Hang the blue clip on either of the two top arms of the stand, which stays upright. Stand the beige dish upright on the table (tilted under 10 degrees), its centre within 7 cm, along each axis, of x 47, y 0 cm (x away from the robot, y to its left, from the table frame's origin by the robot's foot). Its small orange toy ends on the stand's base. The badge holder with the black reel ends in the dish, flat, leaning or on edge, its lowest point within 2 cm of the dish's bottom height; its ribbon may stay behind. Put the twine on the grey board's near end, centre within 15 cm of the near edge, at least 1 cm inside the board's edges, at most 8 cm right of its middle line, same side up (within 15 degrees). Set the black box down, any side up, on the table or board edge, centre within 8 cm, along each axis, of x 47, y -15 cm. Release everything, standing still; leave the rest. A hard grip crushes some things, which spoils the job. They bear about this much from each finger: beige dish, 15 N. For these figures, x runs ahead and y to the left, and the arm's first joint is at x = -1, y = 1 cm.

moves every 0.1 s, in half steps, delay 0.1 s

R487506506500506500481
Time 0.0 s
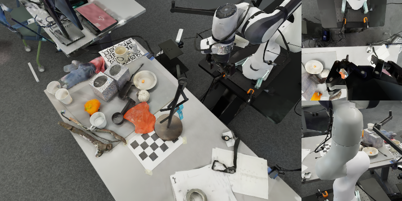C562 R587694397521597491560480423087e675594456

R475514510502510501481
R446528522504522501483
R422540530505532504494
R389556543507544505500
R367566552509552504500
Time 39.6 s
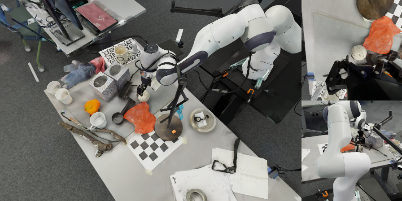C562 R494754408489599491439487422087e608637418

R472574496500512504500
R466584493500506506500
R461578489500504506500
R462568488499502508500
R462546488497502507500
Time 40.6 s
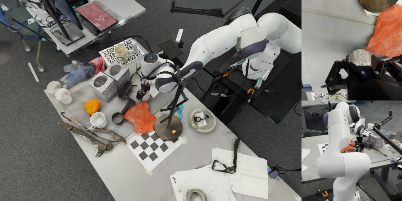C562 R493768407489599493433487426087e604646416

R476514495
R482510495
R488506498
R494502498
hold
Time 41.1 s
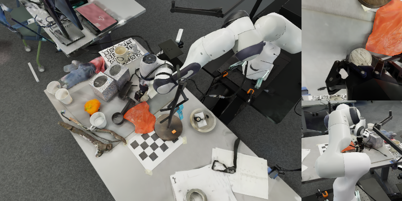C562 R490770406487599492433485427087e603649416

R502496501
R503496503
R503496503
R503496503
R504496501
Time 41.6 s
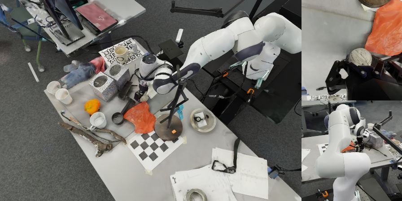C562 R489770406487599492434485427087e603650416

R504496501
R504496501
R504496501
R504496501
R504496501
R504496500
R504498500
R506498500
R506500500
R506500500
R506500500500500500460
R506500500500500500460
R504500500500500500460
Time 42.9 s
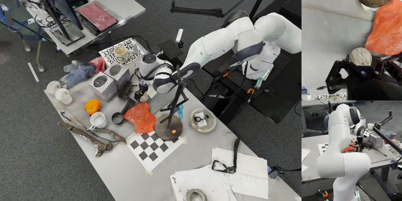C562 R490769407487599492433485427082e603649416

R504504500500500500460
R503504499502500501460
R500504500502500501460
hold
hold
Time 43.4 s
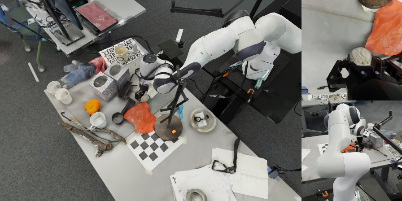C562 R490769406487599492434485427078e603648416

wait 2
R503486503
R509470505
R517452517
R523434528
R523436535498492499490
R524446539498484499490
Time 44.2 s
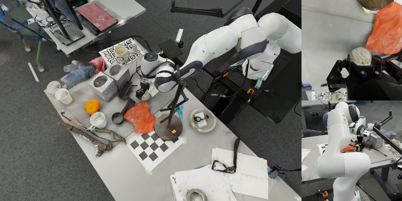C562 R492764409487599493434485427078e605644416

R529462558498468499490
R533474577498454499490
R536482597498444499490
R536484608498440499490
R531482598497444501490
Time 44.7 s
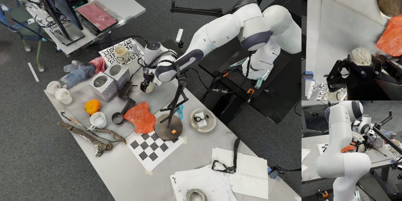C562 R498762421490599490452486413078e606637422

R527482581497448501490
R522486554497460501490
R517492534497470501490
R517514524497482501490
R516536521499488502490
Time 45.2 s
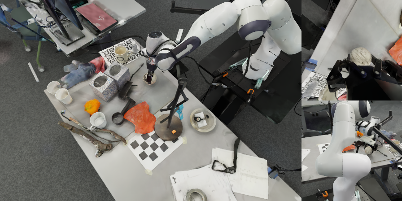C562 R503762436493599487475486404078e606633431

R509540516499494502490
R500540511
R489526506
R481512504
R478502502
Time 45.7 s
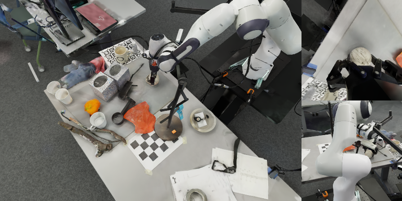C562 R507769438494599487479486403078e605634432

R478500502
R480500501
R482502502
R487502501
R490502498
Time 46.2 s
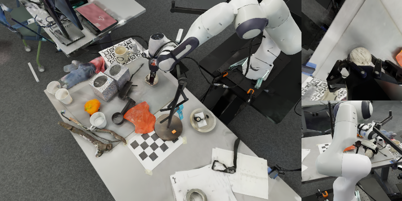C562 R506769438493599486479485403078e604634433

R494502498
hold
hold
R504502500
R504502500
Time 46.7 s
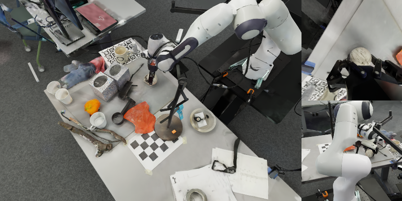C562 R504769438492599486479485403078e604635434

R504500500
R504500500
R504500500
R504500500
R504500500
R504500500
R504500500
R504500500
R504500500
R504500500
R504500500
R504500500
R504500501501500498514
R504500501501500498510
R504498501501500498510
R503498503
R500480506
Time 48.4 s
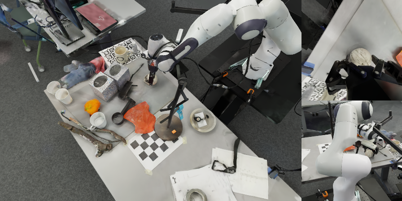C562 R505770438493599486479485403087e604635433

R501462509
R504428512
R506396513
R502382505
R499382497
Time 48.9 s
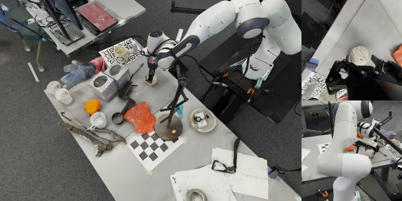C562 R504761440493599487479486403087e606632433

R477404470
R455428449
R431450433
R413464426
R413482437501498503474
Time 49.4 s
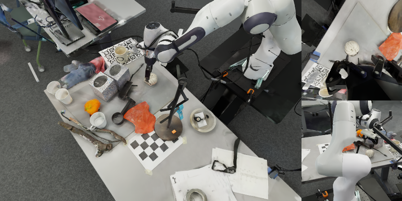C562 R499747433493599486479485403087e609627433

R417496449503496503474
R428506464512478509476
R436506471520460516487
R439506470527442523500
R436502467530430529500
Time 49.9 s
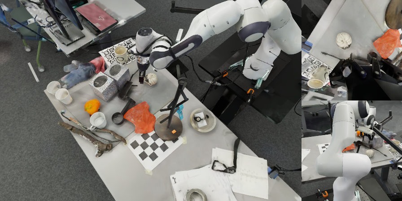C562 R488745424491599493494492401062e605635428

R434504466533422532500
R435504469535418533500
R436506471537418533500
R438508472537418533500
R444510474535418533500
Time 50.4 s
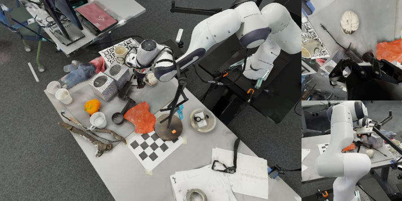C562 R480746418475597505536514408062e605638423

R448510474535418531500
R454508476531426527500
R460506476527434525500
R467502479520450520500
R474498484513460516500
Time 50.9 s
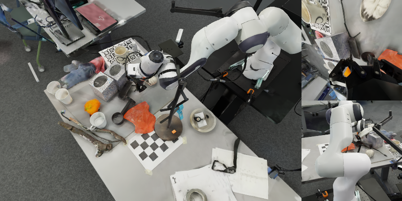C562 R472749413457590509567539437062e604641420

R483496489506474511500
R486494491503484508500
R489492496500490506500
R491492496498492506500
R491492496498492506500
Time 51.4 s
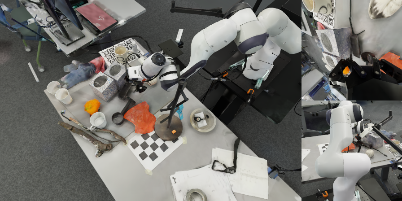C562 R470749412452588509572545447062e604642420

R491494496498494506500
R494496498499496504500
R496498499
hold
hold
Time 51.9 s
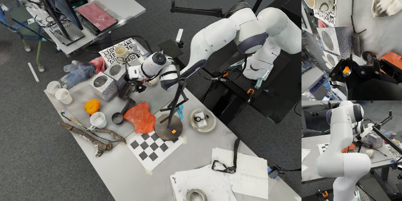C562 R469749412450586507572546449062e604643421

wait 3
R495510502
R489522502500498500500
R474544505
R459564506
R447576505
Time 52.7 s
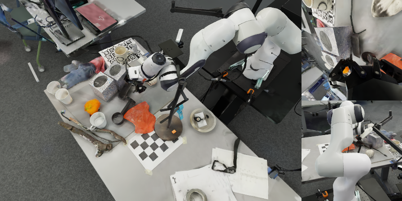C562 R469752412451587506573545449062e602646422

R437584504
R435582501
R435578497
R444564496
R453550493
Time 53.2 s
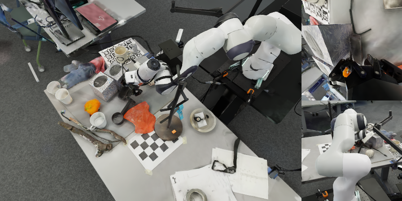C562 R462765414450586506573546449062e597658424

R465530491
R476516489
R483508489
R489506489
R493506491
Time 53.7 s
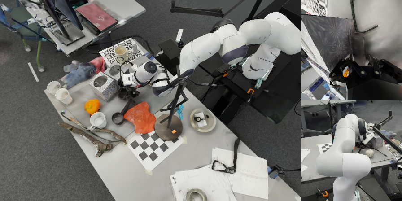C562 R458769414449586506573547450062e595667425

R494508493
R494506493
R495504496
R497502497
hold
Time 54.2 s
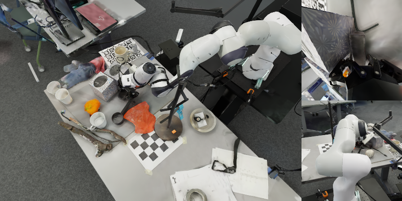C562 R457770413450586507573546450062e595669425

hold
hold
hold
hold
R502498501500500500460
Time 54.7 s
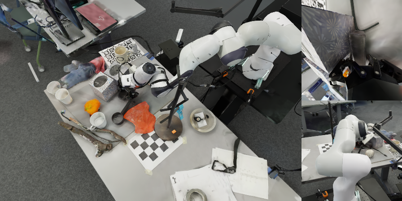C562 R457770413450586506573546449062e595670426

R502498501501500498460
R502498501501500498460
R502498501500498500460
R502498501500498500460
R502498501500498500460
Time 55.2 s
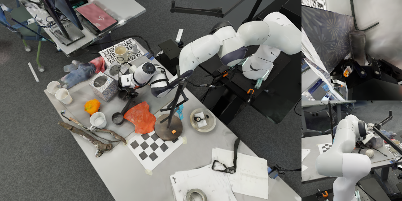C562 R457770413450587506573546449052e595670426

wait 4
R505482504
R506466507
R513428511
R518396513
R534378513
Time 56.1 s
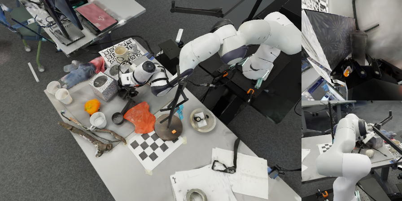C562 R457766414450587506573546450051e596666426

R549374512
R586404505
R618434498
R659464492
R687478492
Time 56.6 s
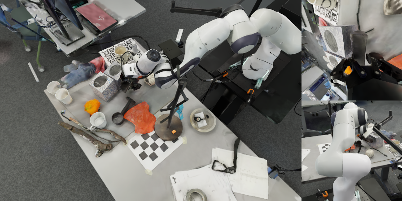C562 R465750415450586505573545449051e601646425

R706480497
R714474500
R710472499
R700472497
R675478490497508501490
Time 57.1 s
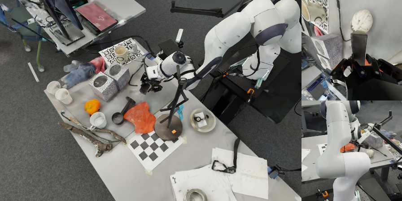C562 R497750412451587506575545451051e615627417

R652484483496514500490
R638496465494526500490
R630506451492536499490
R618514438490542498490
R605522433491544496490
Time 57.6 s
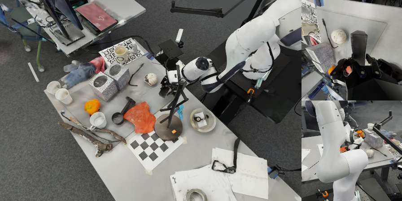C562 R526753406455589510570542443051e631619407

R578522446493542497490
R552518460496538500490
R526518478497530503490
R509520486499522504490
R498538495500514504490
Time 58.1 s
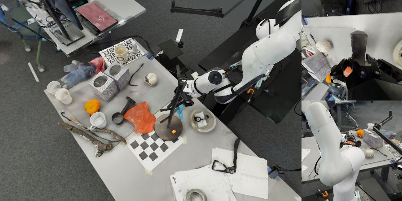C562 R543760395462591515559536428051e642620396

R491554496500510504490
R483554494498508506490
R474548490497506507490
R465526491497504507490
R463508490496504509490
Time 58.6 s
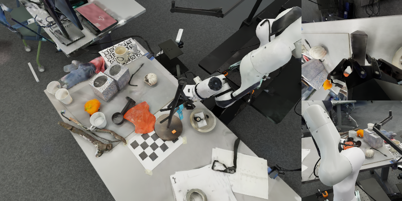C562 R547770396464592518557537426051e641626391

R464496488496504509490
R468492488495504509490
R471492487495504507490
R473492487495504507490
R476494491497504507490
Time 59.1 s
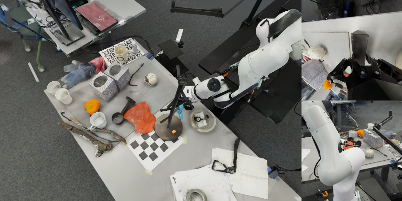C562 R545771395463591517556537426050e639628391

R483496494
R492500499
hold
hold
hold
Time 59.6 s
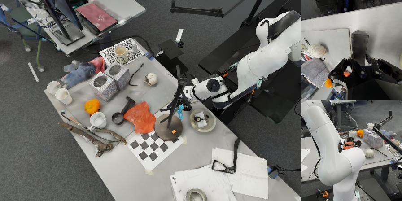C562 R543771394461590517554537425050e639629390

hold
R501498503500500500517
R501498503500500500517
R502498501500500500517
R502498501501500498510
R510486497
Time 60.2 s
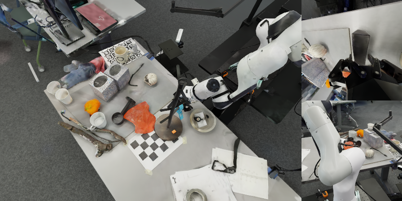C562 R542770394460590516554537424066e639628390

R517472496
R532442489
R548418486
R560406482498500493500
R567404481497500490500
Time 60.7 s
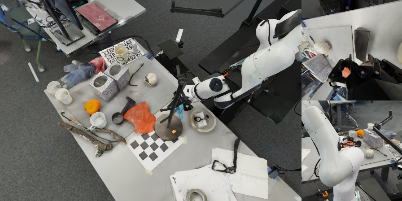C562 R542761392457588518553541425067e646625390

R562418483489498489489
R556434489483496489489
R548432486468492488491
R541420482457486488500
R534400468446478490500
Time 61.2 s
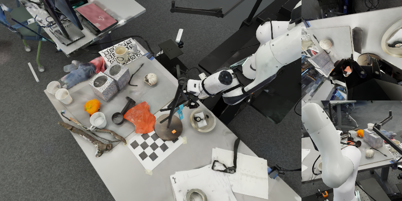C562 R547749388457590511553534423055e653614398

R533406465448478491500
R525396467453478495500
R518406475461482500500
R516418480469484503500
R514436486475484503500
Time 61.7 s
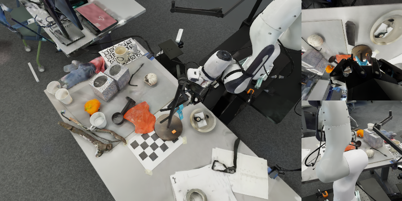C562 R549735382462590480560508421055e646602425

R513452488480486503500
R507452488483486504500
R496446481488488504500
R484434468492488503500
R479428460496490500500
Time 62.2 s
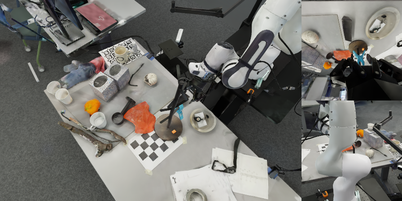C562 R550729380462587469563500422055e647599433

R480434462498492499500
R484444475
R494464487
R502478494
R508486497
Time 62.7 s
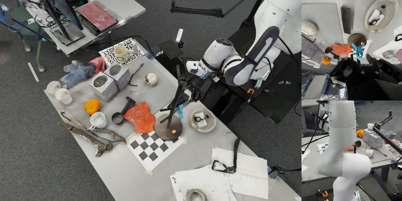C562 R546721375461586468564500423055e649598434

R510490497
R508488497
R508488497
R507488498
R504490500
